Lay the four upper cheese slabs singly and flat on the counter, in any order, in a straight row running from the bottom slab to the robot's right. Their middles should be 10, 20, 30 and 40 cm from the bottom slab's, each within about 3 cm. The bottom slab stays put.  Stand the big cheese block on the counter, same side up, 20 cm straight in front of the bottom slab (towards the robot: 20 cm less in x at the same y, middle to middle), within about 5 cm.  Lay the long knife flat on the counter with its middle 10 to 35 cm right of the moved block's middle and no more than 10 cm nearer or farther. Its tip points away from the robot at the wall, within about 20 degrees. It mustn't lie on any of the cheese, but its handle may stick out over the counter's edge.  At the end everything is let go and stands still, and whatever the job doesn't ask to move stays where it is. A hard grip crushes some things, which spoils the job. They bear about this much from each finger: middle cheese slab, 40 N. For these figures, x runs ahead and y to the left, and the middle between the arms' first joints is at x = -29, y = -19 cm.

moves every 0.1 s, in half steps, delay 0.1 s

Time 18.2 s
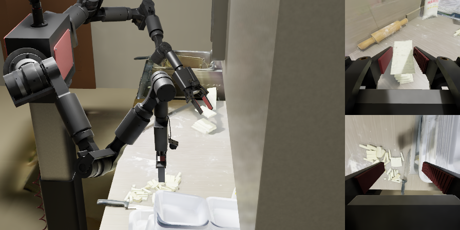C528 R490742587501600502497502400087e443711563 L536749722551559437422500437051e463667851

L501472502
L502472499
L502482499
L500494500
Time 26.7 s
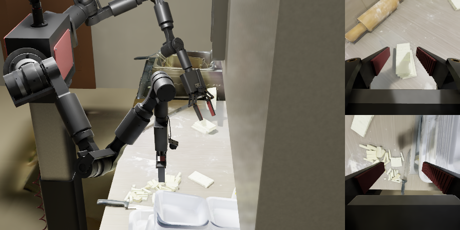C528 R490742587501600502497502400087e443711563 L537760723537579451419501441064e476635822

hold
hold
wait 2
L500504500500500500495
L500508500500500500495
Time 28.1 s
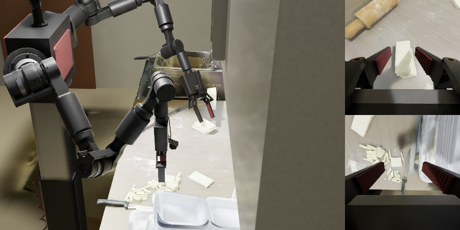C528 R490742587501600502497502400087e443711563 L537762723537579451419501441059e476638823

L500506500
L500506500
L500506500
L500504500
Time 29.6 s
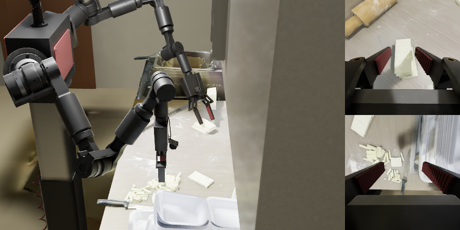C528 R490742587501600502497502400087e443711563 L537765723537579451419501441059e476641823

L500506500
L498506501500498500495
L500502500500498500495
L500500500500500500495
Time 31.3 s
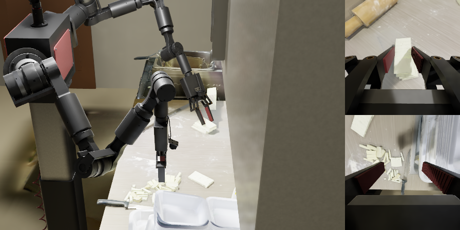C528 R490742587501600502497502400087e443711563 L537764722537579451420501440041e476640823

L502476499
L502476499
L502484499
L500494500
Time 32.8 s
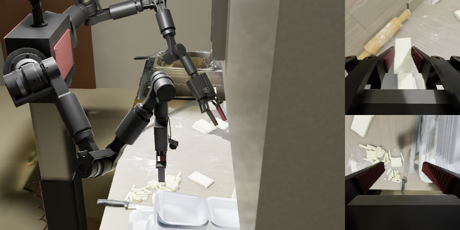C528 R490742587501600502497502400087e443711563 L553753696552571453423516438041e478646802

L499474324491488489500e487578367
L470490333490482499500e472586369
L448512355491478508500e459590374
L424538382491476517500e449588384
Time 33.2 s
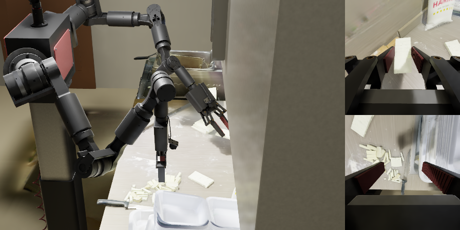C528 R490742587501600502497502400087e443711563 L551749664561566457432515428041e474661778

L411558412494476522500e441580400
L405570441499478526500e439570415
L408572462500480525500e444558433
L421562478503484521500e454542450
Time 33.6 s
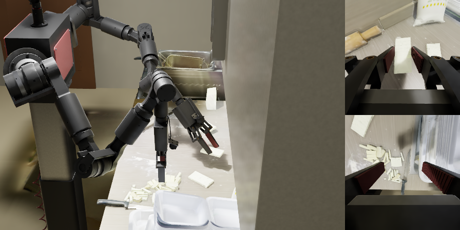C528 R490742587501600502497502400087e443711563 L535761651556575465444504417041e464674761

L447542488502492512500e470526471
L476516495500498504500e491510492
L496504500
hold
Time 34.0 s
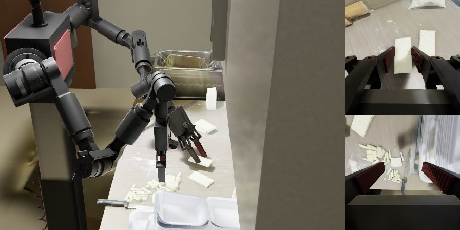C528 R490742587501600502497502400087e443711563 L527766650553578468446501416041e459679756

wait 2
L498506501
L498512501
L500516500
L500516500
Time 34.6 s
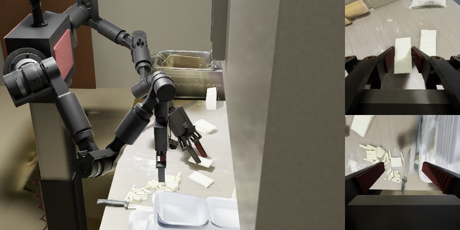C528 R490742587501600502497502400087e443711563 L528768650553578467447501415041e459679756

L497516499
L499514498
L500510500e499490494
L500506500e502486495
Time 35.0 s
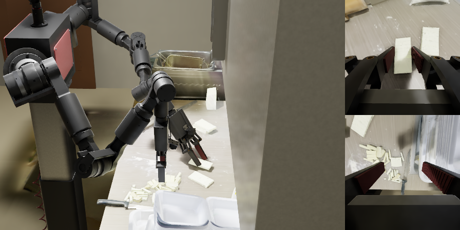C528 R490742587501600502497502400087e443711563 L527771650553578468447501415041e458680755

L503504501
L500504500500500500515
L500502500500500500515
L500500500500498500513
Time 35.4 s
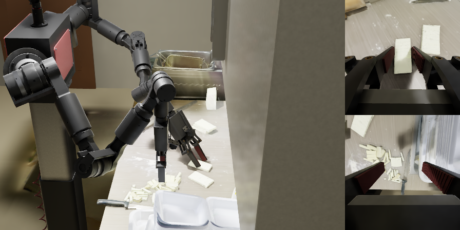C528 R490742587501600502497502400087e443711563 L527771650553578467446501416052e458679754

hold
hold
hold
hold
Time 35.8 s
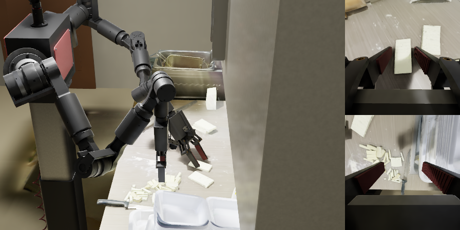C528 R490742587501600502497502400087e443711563 L527771650553578468447501415055e458679754

L500494500
L500488500
L502482499500500500511
L503480501500500500511
L503478501500500500509
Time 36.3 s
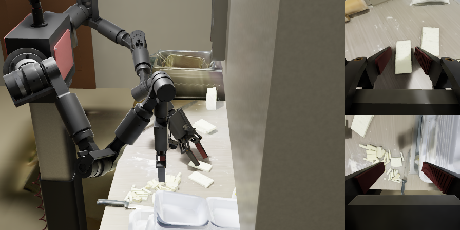C528 R490742587501600502497502400087e443711563 L528769650553578468447502415063e459678754

L500480500
L500488500e508480502
L500496500e505486502
hold
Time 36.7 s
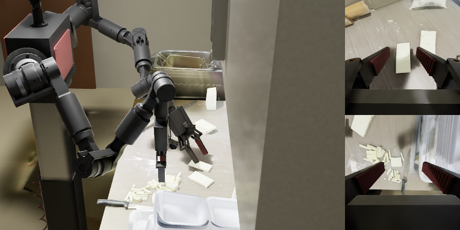C528 R490742587501600502497502400087e443711563 L528766650553579468447501415064e460675755

hold
hold
L506498506e507496508
L517498522503504501500e519490521
L533496550505508502500e536480544
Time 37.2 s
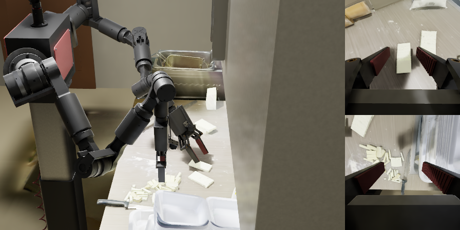C528 R490742587501600502497502400087e443711563 L529766651552579468446502416064e463673758

L546496577506510503500e549470567
L555494602509512504500e555460586
L555494623510514506500e554454600
L546492639511514508500e550448614
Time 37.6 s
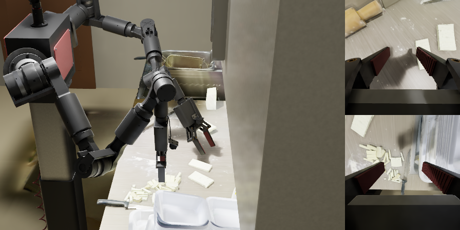C528 R490742587501600502497502400087e443711563 L537765670547583468437506423064e472666773

L535490652509512508500e543444625
L523490655508512509500e532444631
L507490652506510510500e518446630
L494490641503508510500e508452624
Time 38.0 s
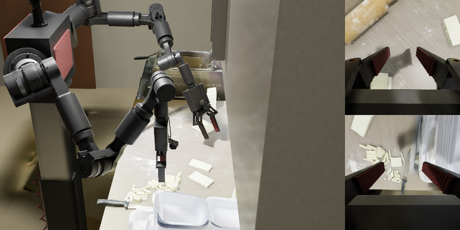C528 R490742587501600502497502400087e443711563 L541764700537587469429506430064e478656797

L483490624501508511500e498458614
L478490604499506510500e491464594
L481492577498502508500e490474572
L489494545e492486543
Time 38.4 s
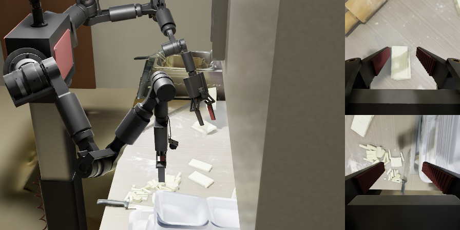C528 R490742587501600502497502400087e443711563 L537763721530590467425501434064e478649815

L496496518e497494515
L500498504
hold
hold
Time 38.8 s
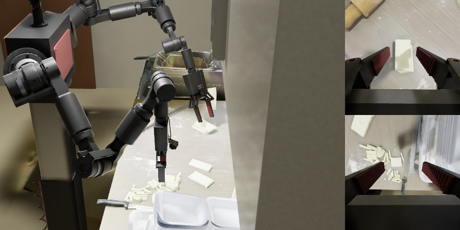C528 R490742587501600502497502400087e443711563 L536762723529590467425501434064e477648819

hold
L500506500
L500508500
L500510500
L500510500
L500508500
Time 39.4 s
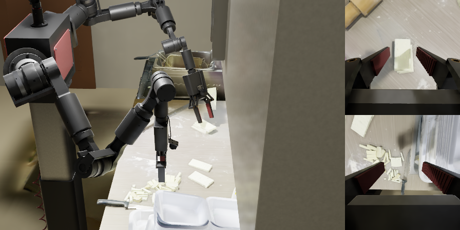C528 R490742587501600502497502400087e443711563 L536764723529590467425500434064e478648819

L500506500
L500506500
L497506499
L500506500
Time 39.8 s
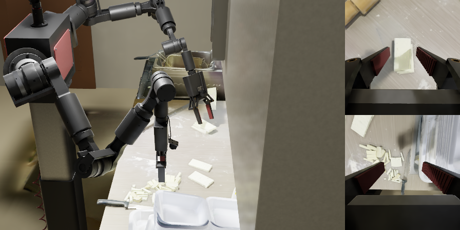C528 R490742587501600502497502400087e443711563 L536765723529590467425500434064e478649819

L500506500
L500506500
L499504498
L499504498
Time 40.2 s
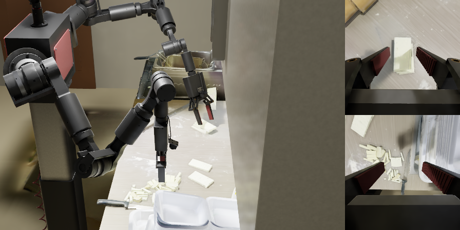C528 R490742587501600502497502400087e443711563 L536766723529590467425500434064e478649819

L500506500
L500506500
L498504501
L500504500
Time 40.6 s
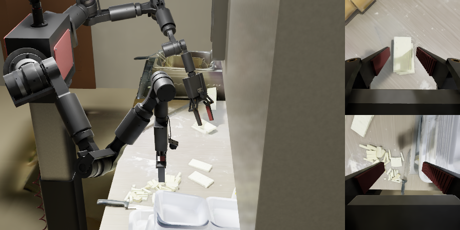C528 R490742587501600502497502400087e443711563 L536767723529590467425500434064e478650818

L500506500
L500506500
hold
hold
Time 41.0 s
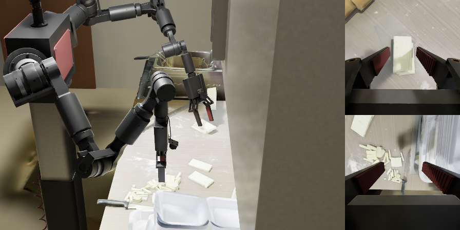C528 R490742587501600502497502400087e443711563 L536767723529590467425500434064e478650818

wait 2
L500502500
L500504500
L498504501
L500504500
L500504500
